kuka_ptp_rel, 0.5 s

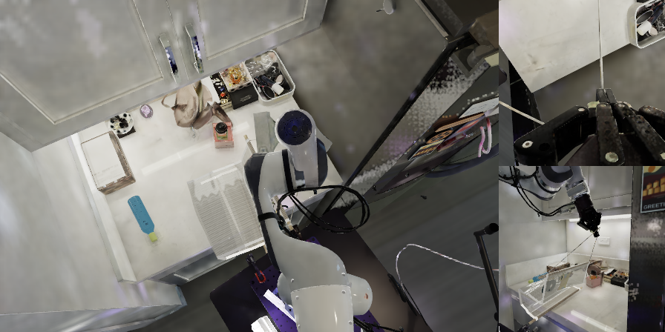R joints -43 -42 19 -138 1 120 92, 391 -184 372, 23 -33 -92, 82 -44 36, 3. Camera 92 186 1379, 28 -19 -94, -56 -83 0

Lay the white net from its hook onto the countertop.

PTP_REL {A1 -4.72, A2 8.42, A3 -4.24, A4 -6.56, A5 -3.38, A6 16.32, A7 -5.52}
GRIP(0.0)
